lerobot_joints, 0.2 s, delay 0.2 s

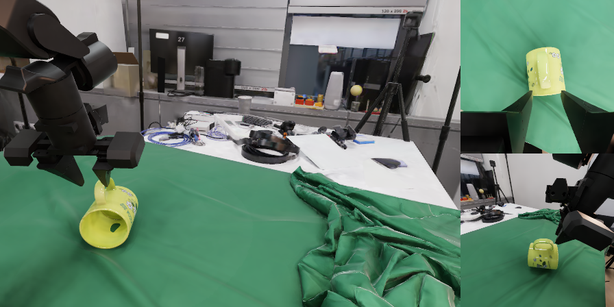R joints 7 97 66 -37 -5 -16, 374 63 141, 35 13 -93, 41 -91 2, 39. Camera 85 -298 352, 87 34 -34, 38 -92 6
{"j1.pos": 7.5, "j2.pos": 97.2, "j3.pos": 65.7, "j4.pos": -37.4, "j5.pos": -4.8, "j6.pos": -15.8, "grip.pos": 45}

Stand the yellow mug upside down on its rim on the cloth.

{"j1.pos": 12.5, "j2.pos": 128.6, "j3.pos": 114.9, "j4.pos": -77.0, "j5.pos": 2.8, "j6.pos": -15.8, "grip.pos": 50}
